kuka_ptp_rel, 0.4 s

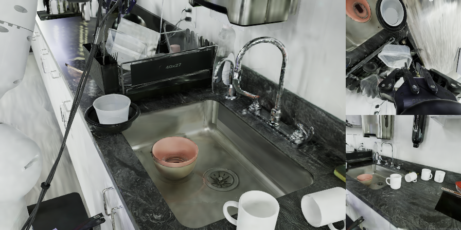R joints 34 29 21 -71 7 106 -7, 425 598 443, -15 27 -95, -81 53 27, 35. Camera 86 -514 727, 39 77 -50, 89 -45 0

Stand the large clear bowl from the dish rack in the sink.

PTP_REL {A1 1.28, A2 2.85, A3 0.03, A4 4.26, A5 -0.96, A6 -1.51, A7 -0.99}
GRIP(34.4)
